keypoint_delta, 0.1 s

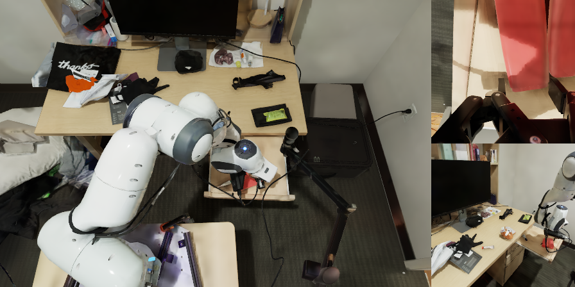R 192 1132 405, 28 96 5, -18 0 98, 53. Camera 1080, 0 89 45, 100 0 0

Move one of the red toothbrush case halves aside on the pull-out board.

R498500491500499496499499505
